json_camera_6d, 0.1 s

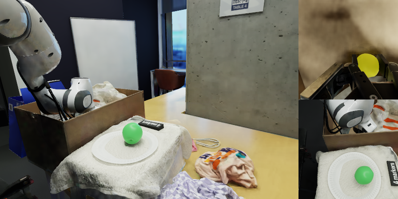R -279 237 855, 2 95 31, -78 -18 60, 38. Camera 481, -4 -96 -27
{"arm": {"position": [-0.279, 0.237, 0.855], "rotation": [-0.627, 0.252, -0.737, -0.779, -0.176, 0.602], "gripper": 0.038}}

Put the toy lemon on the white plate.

{"arm": {"position": [-0.282, 0.238, 0.849], "rotation": [-0.627, 0.234, -0.743, -0.779, -0.174, 0.603], "gripper": 0.001}}
